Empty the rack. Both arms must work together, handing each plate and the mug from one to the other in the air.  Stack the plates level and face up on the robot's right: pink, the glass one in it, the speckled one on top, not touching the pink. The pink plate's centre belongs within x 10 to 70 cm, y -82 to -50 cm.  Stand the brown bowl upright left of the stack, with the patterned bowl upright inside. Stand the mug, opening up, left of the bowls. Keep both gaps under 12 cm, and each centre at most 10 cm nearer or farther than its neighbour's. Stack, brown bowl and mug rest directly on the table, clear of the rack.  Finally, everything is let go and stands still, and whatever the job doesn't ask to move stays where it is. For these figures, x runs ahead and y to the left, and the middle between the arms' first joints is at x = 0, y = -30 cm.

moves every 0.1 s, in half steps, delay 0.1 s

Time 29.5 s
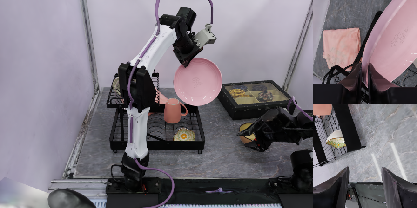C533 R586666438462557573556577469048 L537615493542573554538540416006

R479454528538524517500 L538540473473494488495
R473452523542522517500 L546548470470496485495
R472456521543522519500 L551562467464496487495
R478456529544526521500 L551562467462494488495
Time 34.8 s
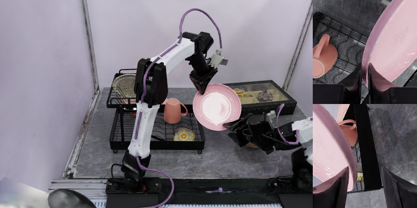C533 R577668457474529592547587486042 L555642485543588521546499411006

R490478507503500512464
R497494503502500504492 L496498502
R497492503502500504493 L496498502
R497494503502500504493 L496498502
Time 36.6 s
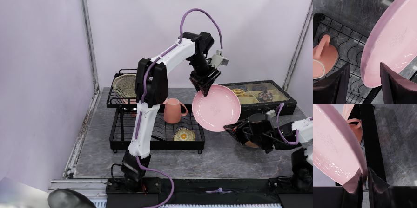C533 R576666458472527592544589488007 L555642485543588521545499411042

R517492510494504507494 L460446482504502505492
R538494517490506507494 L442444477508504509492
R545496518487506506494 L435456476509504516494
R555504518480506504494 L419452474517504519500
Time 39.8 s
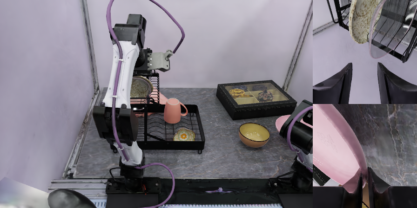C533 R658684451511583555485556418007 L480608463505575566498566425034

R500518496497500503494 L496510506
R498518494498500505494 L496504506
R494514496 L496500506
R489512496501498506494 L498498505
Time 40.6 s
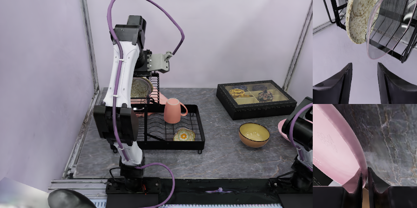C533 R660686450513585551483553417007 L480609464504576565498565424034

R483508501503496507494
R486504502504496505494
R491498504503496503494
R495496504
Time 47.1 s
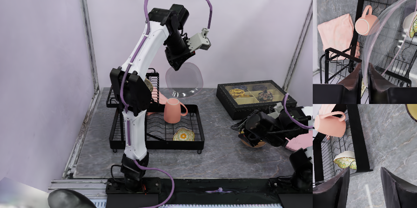C533 R580661445480539590565574482046 L528611478541580543517540410006

R473450523540514522500 L565526490476500480495
R469456524546512522500 L576538489471502478495
R478472516538508512500 L563530489477502482495
R485470511525506509500 L561540489472502481495
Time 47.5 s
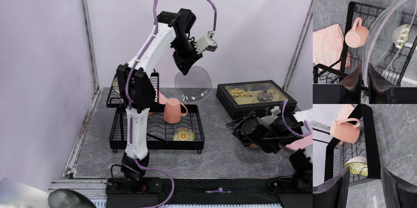C533 R576660447482524595560579492046 L536617479545582535518530406006

R489460505515506511500 L561542489471502482495
R494464502511506511500 L571552489465502480495
R498474501508506508500 L558540488471502484495
R500476500507504506500 L559544486470504485495
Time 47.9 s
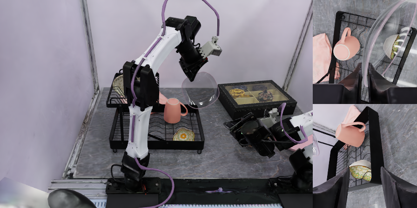C533 R575658448482517597559581497046 L543626481549584525518518403006

R500482500506504504500 L559542486469504483495
R500486500 L561548485466504482495
R498490501 L551542482470504485495
R498494501 L546538480472504486495
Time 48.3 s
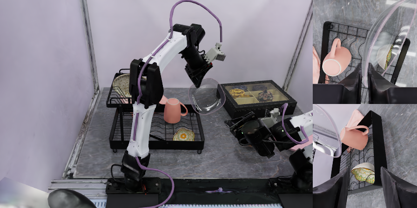C533 R575656448484514598558582498046 L550635483552584514517506402006

R497496499 L539526479475502487495
R497498499 L538518477477502486495
L534518477477502488495
L531518476477502488495
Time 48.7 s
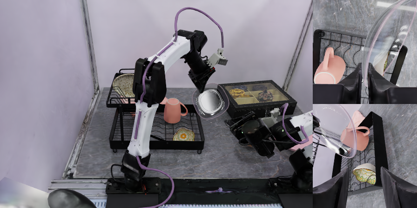C533 R575656448484513598557582498046 L555641484554584508516499401006

L526512474480502489495
L523508473480502489495
L521506473481502491495
L521506472481502491495
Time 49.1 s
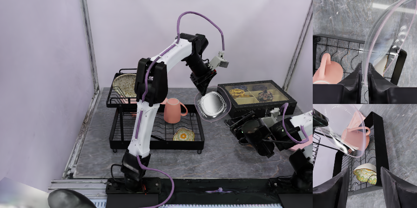C533 R575655448484513598557582498046 L557644485555583504516495401006

L521508472479502492495
L516502471482502493495
L513496470483500492495
L512490471486500493495
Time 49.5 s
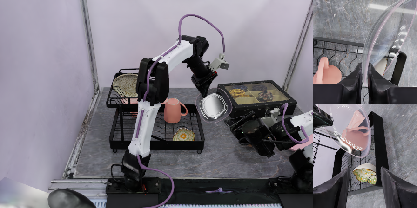C533 R575656448484513598557582498046 L558647485556583502515492401006

L511486469486500493495
L508488468486500493495
L508488468486500493495
L507488471488500492495
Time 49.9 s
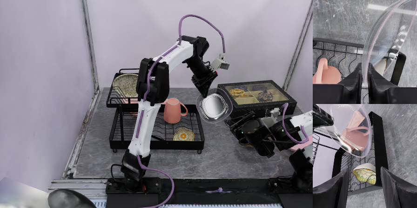C533 R575656448484513598557582498046 L559647485556583501515491402006

L504490474489500496495
L500492480493500499495
L496490486
L494490492
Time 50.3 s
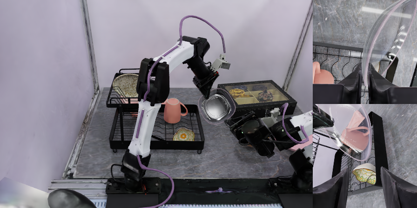C533 R575656448484513598557582498046 L560647482558581497515485402006

L495490498
L496490500
L496490502
L499490503
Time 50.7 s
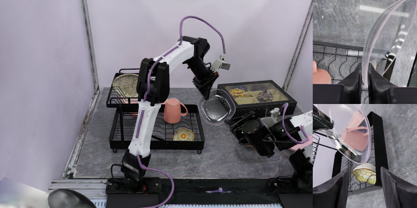C533 R575656448484513598557582498046 L560647481558582495515484403006

L499490503
L500492504
L500496504
L500498504
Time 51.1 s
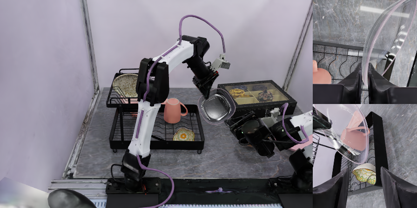C533 R575656448484513598557582498046 L560646481558581496515484402006

L500498504
L500498504
L500498504
L500500504
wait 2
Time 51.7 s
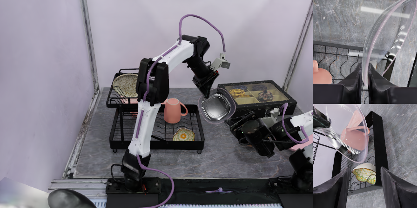C533 R575656448484514598557582498046 L560645481559581496515485402006

hold
R497504514504498505500
R496508526509496511500
R494514546513494514500
R493510560513494514500
R484490559511494515500
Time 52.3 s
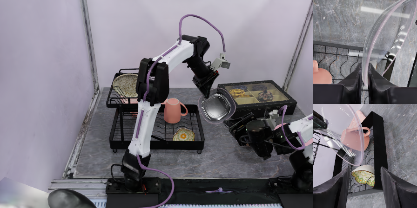C533 R575659452483511598556583500046 L560645481559581496515485402006

R480478550509492516500
R483476538508492514500
R489484531507492510500
R493490520505494507500
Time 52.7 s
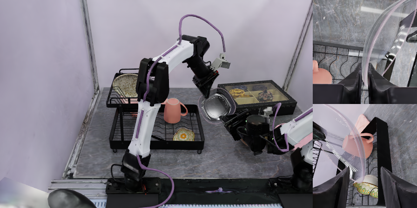C533 R572659460482508598553585503046 L560645481558581496515485402006

R498490510504496505500
R500490504504496505460
R503492503503498503460
R503494503503498503466
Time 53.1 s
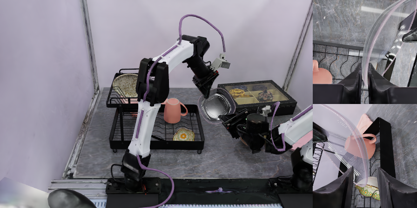C533 R572659461481507598552585504019 L560645481558581497515485402006

R503492503502498506495
R503492503
R503492501
R500492500
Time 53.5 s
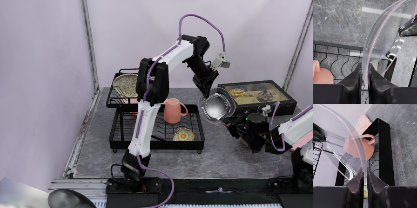C533 R572659462481507598552585504004 L560645482559581497515486402006

R499492498
R499492498
R499492498
R499494498
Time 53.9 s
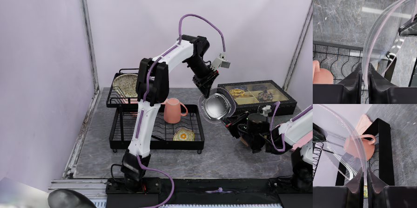C533 R572659462480507598552585505004 L560645482559581497515486402006

R499494498 L499502498498500501529
R500494500 L499502498498500501529
R501494502 L499502498498500501525
hold
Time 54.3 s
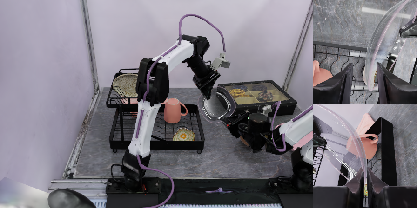C533 R572658462478505597550586506004 L560645482559581497515486402033

R503506501
R503508501
R503508501
R503508503 L484482498
R503508501 L468462501
R521508508493506499497 L448444500508502503500
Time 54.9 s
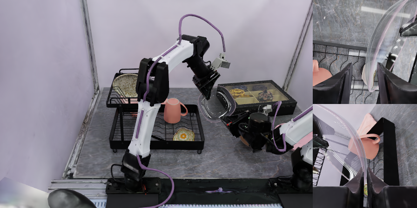C533 R572657462478505597549587507004 L559644481558581497515485402034

R541510515487508501497 L431440501516502506500
R552508519486510502497 L429456496517502510500
R565508520481510506497 L418456492523502514500
R569522518474508505497 L408450494532502514500
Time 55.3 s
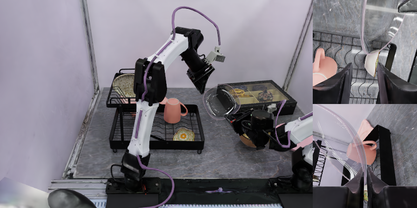C533 R578656464484508598546589501004 L552637481557582500515490402034

R578534519468508503497 L397454494536502517500
R555534511474504500497 L418474496527500517500
R553536506471504499497 L419484500523500518500
R553532506468504503497 L416492503524500520500
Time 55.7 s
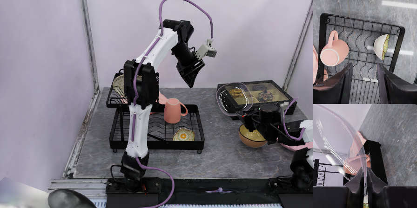C533 R591656468491516598541591489004 L540628480554583513514507401034

R567524508468506507497 L401494503525500522500
R554504510476506510497 L418492502521500519500
R549496503477504512497 L418482500525502518500
R548498499475502513497 L417486499526502519500
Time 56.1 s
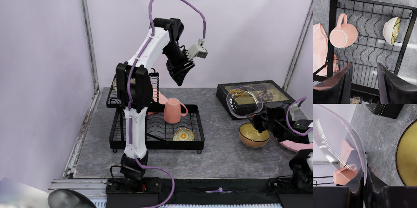C533 R602661471498529596537589474004 L529625479549584522513518403034

R561500500473506514497 L402490500527500521500
R549496498480504513497 L420492501523500518500
R543492493480502515497 L421486503525502518500
R544490492480500515497 L419490504523504518500
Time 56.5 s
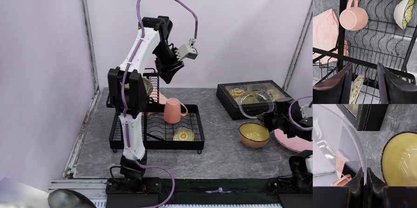C533 R614663471505540591530587460004 L517622478544584532512530405034

R557490491478504516497 L405492506527502521500
R545482494486502513497 L424494506521502519500
R536482487486496513497 L425492504523504518500
R537482484486494513497 L423490509526504519500
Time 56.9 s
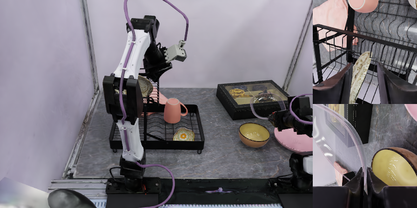C533 R626665471511551585519583448004 L505619477539582541509541409034

R555482481485500515497 L406492510528502521500
R540480487489498511497 L429490513525504518500
R532486482488494512497 L436486514529508516500
R533488480486492513497 L439488520529510516500
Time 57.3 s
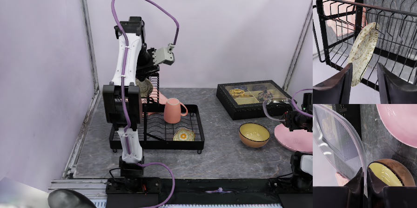C533 R638666468515560579507579439004 L492618475531580551507551414034

R553486475484498513497 L424492521531508517500
R539482483491496508497 L444490522526508515500
R525484483491492510497 L465492524529512516500
R518486481493490509497 L478496529529512516500
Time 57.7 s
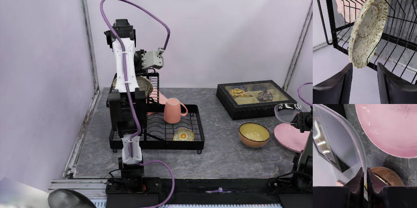C533 R648668464517569570496572430004 L480617475525576560503561421034

R529486481493494509497 L476502530528510514500
R534486483492498508497 L471496530527506512500
R513484490498492505497 L478492531524506509500
R506484493499492507497 L487492530516504506500
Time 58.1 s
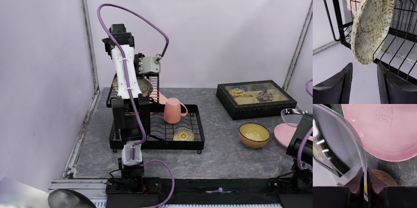C533 R655670460517575564489566425004 L477617476523571566496569427034

R503484497501494506497 L494494527511504504500
R506484498499496507497 L494498522508502503500
R506482499501498506497 L495500519507502501500
R506484499499498507497 L494502518
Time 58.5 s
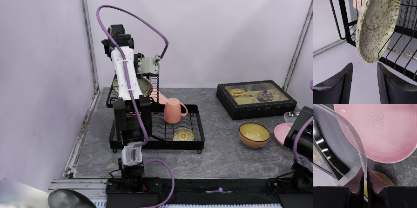C533 R657671458516578560485562423004 L477616477523569569493572430034

R506486499501498506497 L496502515
R506484499500498504497 L498500510
R504484500502498504497 L501500506
R499480503
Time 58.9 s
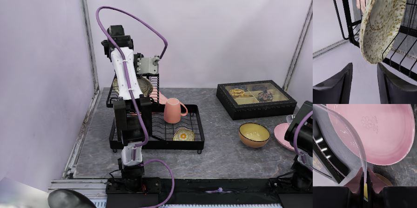C533 R659673457515581556480558421004 L476616479523567570493573432034

R498478505504494500497
R496478506504494500497
R497478508504494500497 L499504498
R497478508504494500497
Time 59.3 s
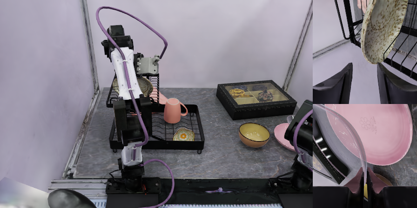C533 R660673456514582556479558421004 L476616479523567571492574433034

R497480508504494500497
R493488505504494500497
R493496503
R494500501
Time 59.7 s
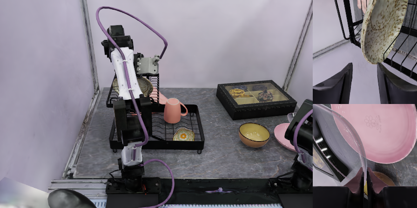C533 R660670457514581557481559421004 L476616479523567571492574433034

hold
hold
hold
hold
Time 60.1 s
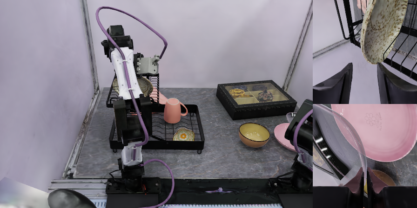C533 R659670457513581558482559422004 L476616479523567571493574433034

hold
R502522499494500502497 L512512512502502504500
R500542500489498505497 L520522526505504507500
R500564500487498506497 L522528536505504507500
R502582499486498504497 L514518544509500507500
R501592497489500500497 L503502542513494505500
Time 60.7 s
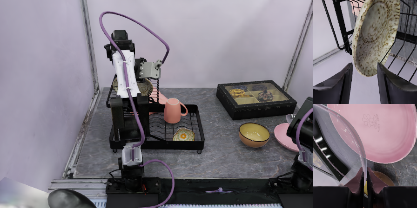C533 R659674457510582556480557420004 L479623481526569567489571431034

R504588498494500496497 L500502541513492505500
R510570502499500492497 L498496531511492504500
R511556504499500492497 L495492524510494502500
R511542504499500492497 L492486517508494503500
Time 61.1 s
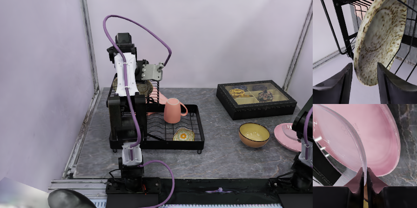C533 R658686457507585553478553418004 L481625485525568569488573432034

R510536502499500492497 L494488511507494501500
R506530499499500494497 L496490511505494502466
R501526497498500494497 L496488511505494502466
R500520496 L495490509505494502479
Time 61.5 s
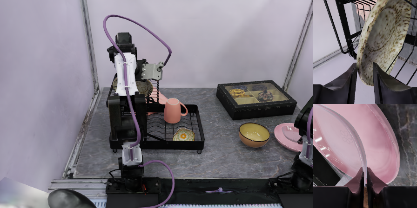C533 R659689457508584554479554419004 L480624486524567570489574434012

R500518496 L496498502
R498518494 L496498502
R497520493 L496498502
R497518493495500498514 L496498502
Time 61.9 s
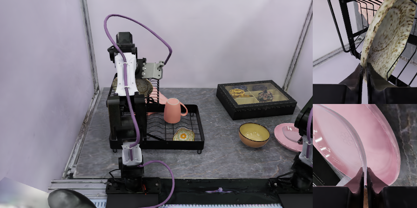C533 R660689458509584554480555419004 L480624487523566571490574434004

R498512496496500500513 L496498502
R502506499497500499511 L496498502
R498506496 L497498503
R498504496
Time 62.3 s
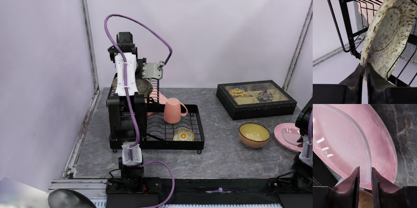C533 R660691457510584553481554418016 L480624487523566571490574434004

R498502494
R498502496
R497502497
R495482483
R492460471
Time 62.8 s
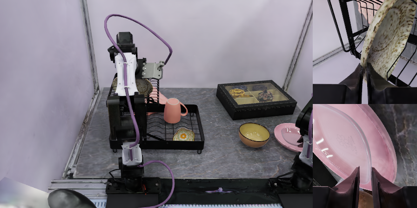C533 R660691457510584553481554418016 L480624487523567571490574434004

R479442472500494496530 L500470500
R471428482503488492530 L499444498
R446434506506478489522 L499424498
R425446517505474491500 L500406496
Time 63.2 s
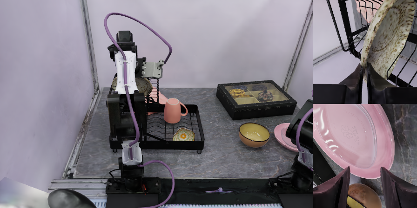C533 R658684455514582555486557419045 L480623487522569569490572431004

R413456526504474489500 L502394490511504500497
R444468517502488495500 L505416487511504500497
R453466518506494493500 L525440483501506491497
R453464518508494492500 L539458479491504480497
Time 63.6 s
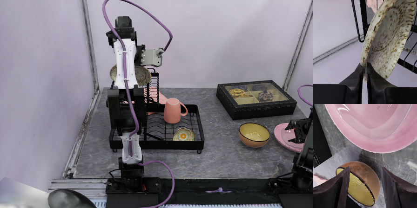C533 R644678458508579561506561421046 L479611489520566572490575434004

R436456523511488489500 L551456478486504473497
R450460521511492491500 L548458480491504473497
R457460516512498493500 L569466473487504471497
R458460514514498492500 L587472469484504468497
